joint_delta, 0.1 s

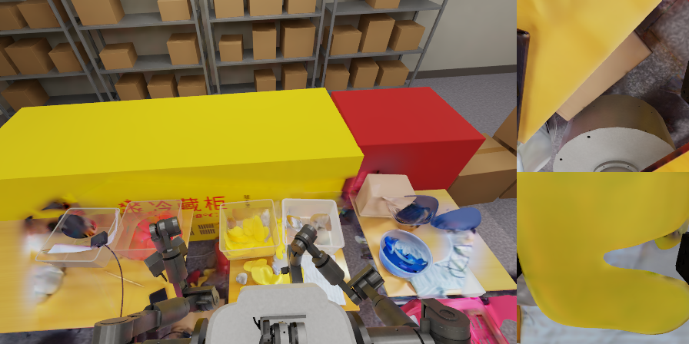R joints 139 -94 -128 -88 32 126 -40, 362 -111 73, 3 1 -100, 100 0 3, 87. L joints -117 -108 85 -115 29 141 -24, 400 425 132, -6 0 -100, 68 -74 -4, 94. Camera -106 33 1266, 70 -1 -71, -4 -100 -3

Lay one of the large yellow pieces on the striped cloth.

R463577533404535538504496
